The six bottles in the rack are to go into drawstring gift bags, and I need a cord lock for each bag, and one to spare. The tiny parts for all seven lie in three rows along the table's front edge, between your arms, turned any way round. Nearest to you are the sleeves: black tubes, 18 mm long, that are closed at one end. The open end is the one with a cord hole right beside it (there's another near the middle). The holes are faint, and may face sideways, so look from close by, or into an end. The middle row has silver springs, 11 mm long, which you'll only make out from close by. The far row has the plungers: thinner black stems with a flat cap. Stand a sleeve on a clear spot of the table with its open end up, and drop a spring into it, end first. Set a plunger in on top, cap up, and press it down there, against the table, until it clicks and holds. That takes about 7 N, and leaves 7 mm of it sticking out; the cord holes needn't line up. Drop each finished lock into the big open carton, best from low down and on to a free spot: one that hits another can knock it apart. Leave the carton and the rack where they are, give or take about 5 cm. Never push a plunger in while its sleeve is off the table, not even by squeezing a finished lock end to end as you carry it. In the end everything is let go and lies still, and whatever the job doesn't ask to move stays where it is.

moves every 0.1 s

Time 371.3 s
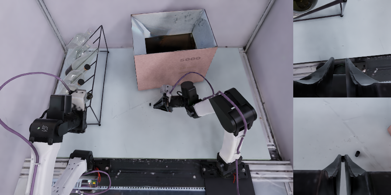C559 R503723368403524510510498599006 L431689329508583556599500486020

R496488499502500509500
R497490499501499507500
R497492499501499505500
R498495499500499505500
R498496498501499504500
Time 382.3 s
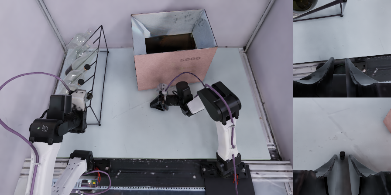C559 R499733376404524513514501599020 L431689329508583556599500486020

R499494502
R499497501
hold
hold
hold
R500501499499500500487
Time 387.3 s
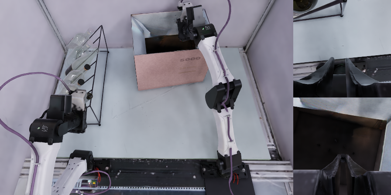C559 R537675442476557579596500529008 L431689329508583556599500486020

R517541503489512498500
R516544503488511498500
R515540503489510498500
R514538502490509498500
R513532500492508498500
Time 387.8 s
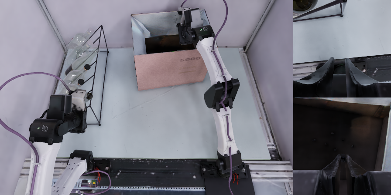C559 R539684441482564575597501523008 L431689329508583556599500486020

R512526499493508498500
R513524498493507498500
R513512500497507499500
R513513499496507499500
R512515498495507499500
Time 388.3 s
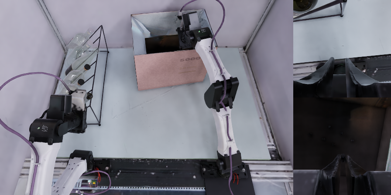C559 R540690439485569570598501520008 L431689329508583556599500486020

R512508499497507500500
R511506500498506499500
R511506501499506499500
R511506501499505499500
R511505501499505499500
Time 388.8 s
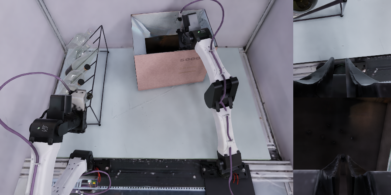C559 R541693439487572569598501518008 L431689329508583556599500486020

R510499502500505500500
R508495503502504500500
R506495502501503500500
R504495501
R503495501
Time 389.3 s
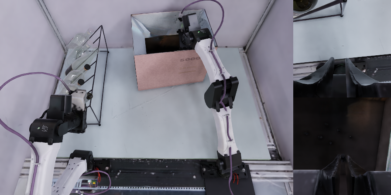C559 R542693439489571569599500515008 L431689329508583556599500486020

R501496500
R500498500
hold
hold
R499505499
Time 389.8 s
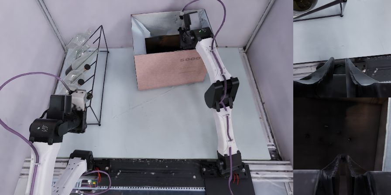C559 R542690439489570571599500515008 L431689329508583556599500486020

R499507499
R499507499
R500506500
R500506500
R500506501
R499505501
R499505501
R499505501
R499505501
R500505501
R500505501
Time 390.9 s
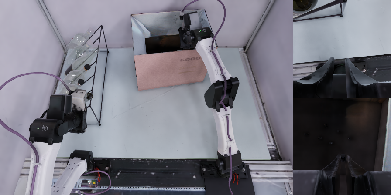C559 R543691439489571570599500515008 L431689329508583556599500486020

R500504501500500500512
R499504500500500500512
R499503500500500500510
hold
R500494502
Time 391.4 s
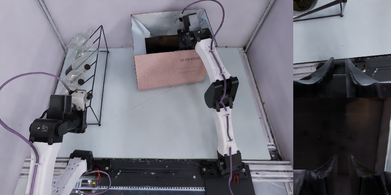C559 R543693439490572569599500515019 L431689329508583556599500486020

R500494502
R500495501
R500495500
R500496499
R500496499
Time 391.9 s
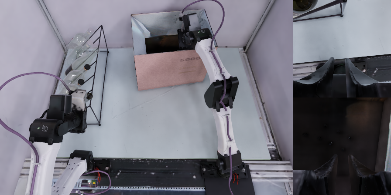C559 R542693439490571569599500515019 L431689329508583556599500486020

R500496499
R501495499
R501495499
R501495499
R500496499
R500496499
R500496499
R501496499
R501496499
R500496499
R500496499
R500498499
hold
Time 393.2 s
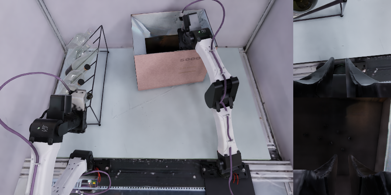C559 R542692439489571570599500515019 L431689329508583556599500486020

hold
hold
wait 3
R502492505503501501500
R503482511507501501500
R507462511512503502500
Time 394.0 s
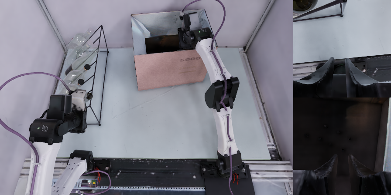C559 R542690440489569572599501514019 L431689329508583556599500486020

R511444510516504502500
R517438494513505501500
R520430481511506501500
R521429465508506501500
R521434455504506500500
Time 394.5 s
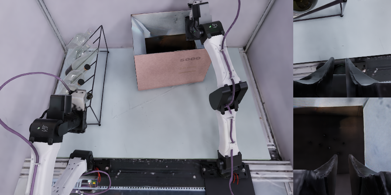C559 R547670436492560580600500510019 L431689329508583556599500486020

R521446450502506501500
R521459450501507501500
R520486452497507500500
R519501456496507500500
R517512463496506500500
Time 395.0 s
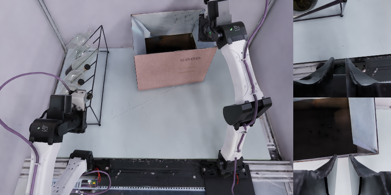C559 R556651412497558582600501503019 L431689329508583556599500486020

R515521472498506500500
R515526478499506501500
R516529480499506501500
R512520490501505501500
R513520492501505501500
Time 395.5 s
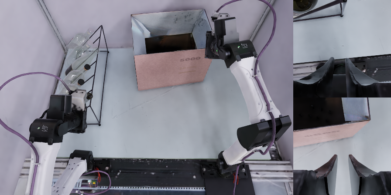C559 R563658397502561579600501497019 L431689329508583556599500486020

R514524492501504500500
R518533487499504500500
R515528491499504500500
R515525492500504500500
R514526492500503500500
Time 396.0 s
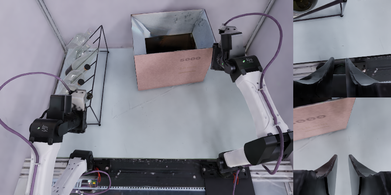C559 R570667388506562578600500492019 L431689329508583556599500486020

R518535487498504500500
R514529491498502500500
R514528492499502500500
R514529492499501501500
R516536487498501501500
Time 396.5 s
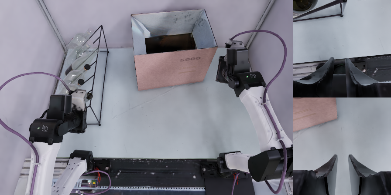C559 R578677379511564576599501485019 L431689329508583556599500486020

R513530491
R512528491498500500500
R512529491498499500500
R516537486497500499500
R512532490497499499500
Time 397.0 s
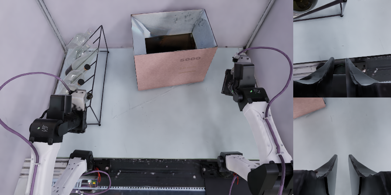C559 R584686371514565575598501481019 L431689329508583556599500486020

R513530490497499499500
R513530490498499500500
R517536485496499500500
R513531488496499500500
R512529489497498500500
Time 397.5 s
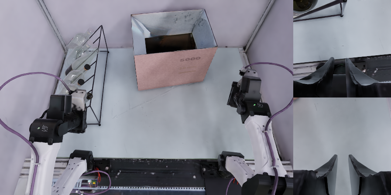C559 R593696362519567572597501474019 L431689329508583556599500486020

R510529491497498500500
R511532489496498500500
R511528490496498500500
R506520497497496500500
R503518499497496500500
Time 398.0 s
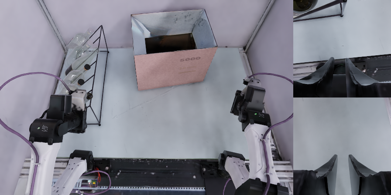C559 R598703356521568570596500471019 L431689329508583556599500486020

R502517500497496501500
R502518499497496501500
R503518498497497501500
R503517499497497501500
R501516500497496501500
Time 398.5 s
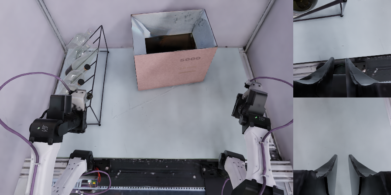C559 R599706353521568570596500471019 L431689329508583556599500486020

R501516500496496501500
R501516500496496501500
R500514501497496501500
R499512502497496501500
R497511504498496501500
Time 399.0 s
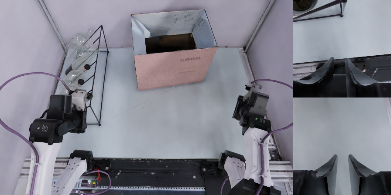C559 R600708352521569569596500471019 L431689329508583556599500486020

R497510504497496501500
R497510504497497501500
R498510504497497501500
R498509504498497501500
R499507503
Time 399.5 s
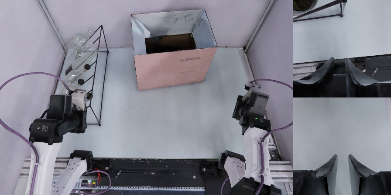C559 R600709353520569569596500473019 L431689329508583556599500486020

R499505501
hold
hold
R500497500
R500498500
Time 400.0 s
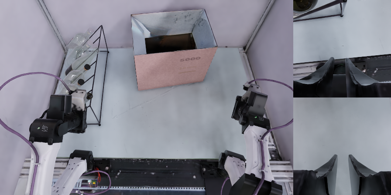C559 R600711353518570569597500474019 L431689329508583556599500486020

hold
hold
hold
hold
hold
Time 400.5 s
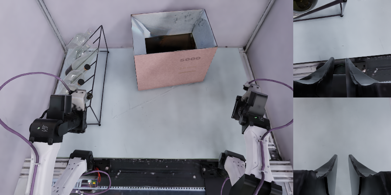C559 R600710353518570569597500474019 L431689329508583556599500486020

hold
hold
hold
hold
hold
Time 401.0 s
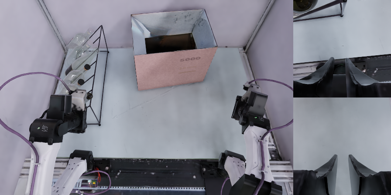C559 R600710353518570569597500474019 L431689329508583556599500486020

hold
hold
hold
hold
hold
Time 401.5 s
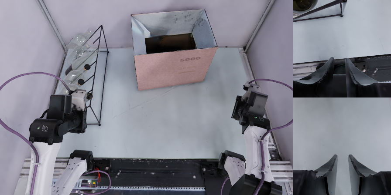C559 R600710353518570569597500474019 L431689329508583556599500486020

done
